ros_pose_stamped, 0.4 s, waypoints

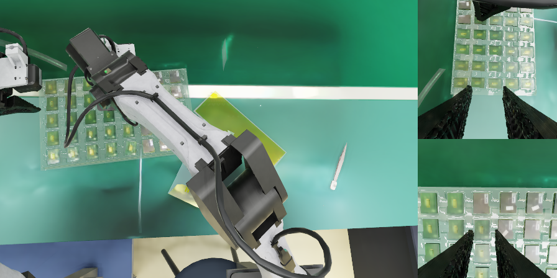R 416 85 28, 34 5 -94, 11 -99 -1, 32. L 383 255 83, 2 -55 -84, -99 -10 5, 45. Camera 131 -2 712, 26 -13 -96, -4 -99 12
right_pose: {position: {x: 0.4165, y: 0.0854, z: 0.0279}, orientation: {x: -0.984, y: -0.051, z: -0.172, w: 0.016}}
right_gripper: {position: 0.0317}
left_pose: {position: {x: 0.3835, y: 0.2549, z: 0.0834}, orientation: {x: 0.715, y: -0.637, z: 0.198, w: 0.208}}
left_gripper: {position: 0.0447}

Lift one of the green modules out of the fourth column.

right_pose: {position: {x: 0.4183, y: 0.0876, z: 0.0267}, orientation: {x: -0.983, y: -0.049, z: -0.178, w: 0.012}}
right_gripper: {position: 0.0312}
left_pose: {position: {x: 0.3768, y: 0.2491, z: 0.0861}, orientation: {x: 0.715, y: -0.631, z: 0.195, w: 0.229}}
left_gripper: {position: 0.0444}
